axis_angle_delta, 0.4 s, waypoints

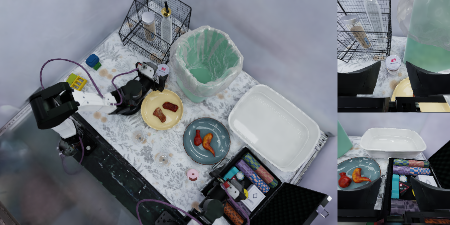R 327 -319 89, 98 -8 -16, -7 -99 11, 91. L 455 197 137, 98 13 -12, 13 -99 0, 76. Camera 188 -95 963, 18 16 -97, 66 -75 0

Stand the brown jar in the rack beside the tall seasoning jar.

right rotation: 0.06 -1.00 -0.06 0.1
left position: 1.6 0.2 -0.6; rotation: -0.44 -0.59 0.68 1.3; gripper: 7.7
